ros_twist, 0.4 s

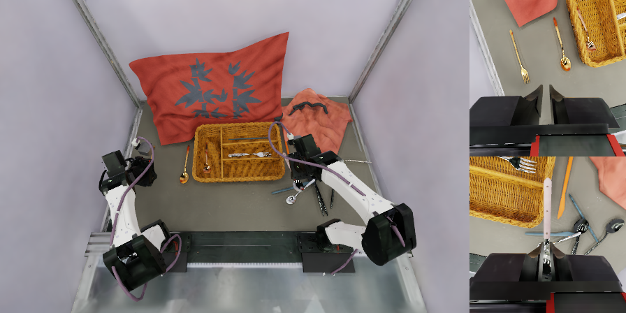R 239 -204 112, 44 15 -89, 24 -97 -5, 11. L 236 355 137, 68 -19 -71, -26 -97 1, 15. Camera -165 -2 963, 50 4 -86, 0 -100 -4

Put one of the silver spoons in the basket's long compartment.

right_twist: {linear: {x: 0.053, y: 0.140, z: -0.003}, angular: {x: 0.04, y: 0.02, z: -0.04}}
right_gripper: {position: 0.000}
left_twist: {linear: {x: 0.000, y: 0.000, z: 0.000}, angular: {x: 0.00, y: 0.00, z: 0.00}}
left_gripper: {position: 0.015}
